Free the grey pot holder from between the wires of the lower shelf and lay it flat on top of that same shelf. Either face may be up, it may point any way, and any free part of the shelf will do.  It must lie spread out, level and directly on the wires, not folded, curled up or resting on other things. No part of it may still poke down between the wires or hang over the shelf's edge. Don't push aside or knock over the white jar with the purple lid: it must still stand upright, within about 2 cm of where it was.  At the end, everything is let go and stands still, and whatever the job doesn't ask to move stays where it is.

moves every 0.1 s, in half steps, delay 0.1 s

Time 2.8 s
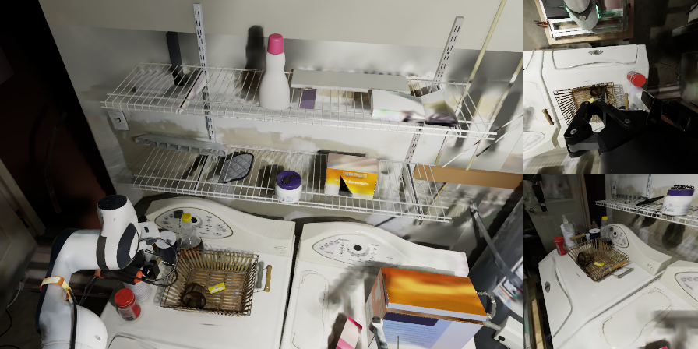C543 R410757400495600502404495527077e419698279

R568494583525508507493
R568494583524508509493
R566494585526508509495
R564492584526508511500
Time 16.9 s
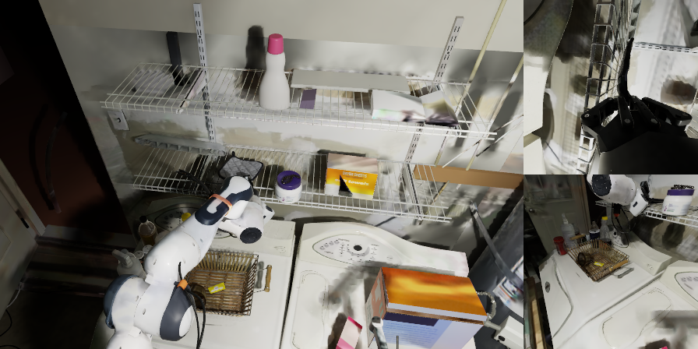C543 R490750503496524597485404523006e438704348

R497498495
R497498497
R497498497
R496498499
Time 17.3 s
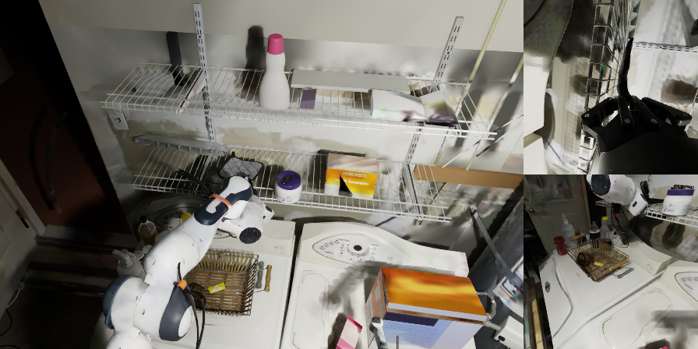C543 R490750503496524597486404524006e438704347

hold
hold
hold
hold
R499496502500500500514
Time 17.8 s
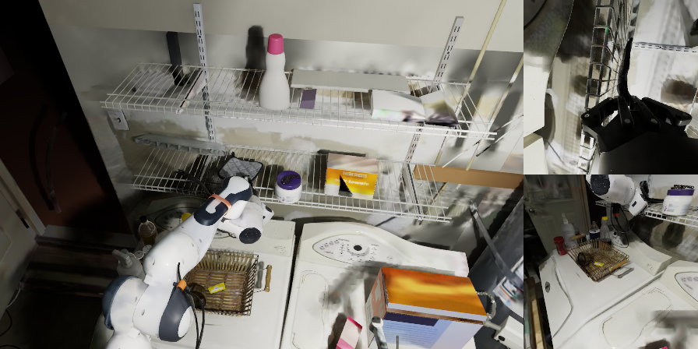C543 R490750502496524597486404524006e437704347

R499494504500500500511
R499490504500500500520
R499488504500500500517
R508488486502500501509
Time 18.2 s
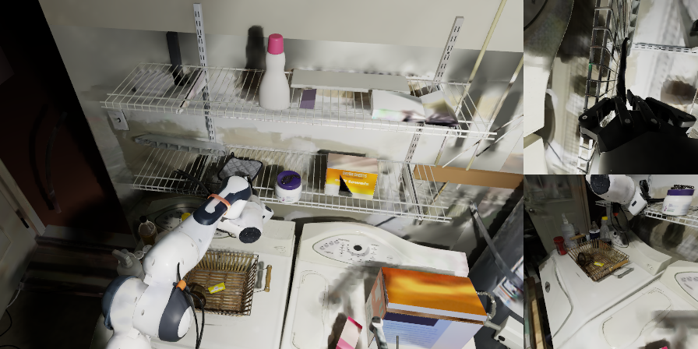C543 R489749502495525597486404524025e437703346

R520488466
R523484442502500501509
R522478423502500501509
R508466411502498501531
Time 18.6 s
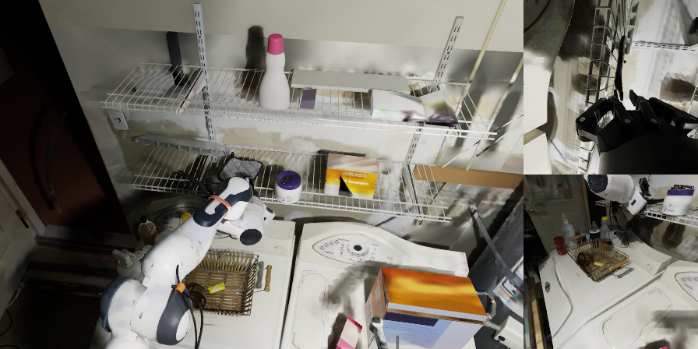C543 R492748497497525597487404525035e437701342

R495458405502496501525
R486458409504494501523
R482468431504494501514
R483476441503494503531
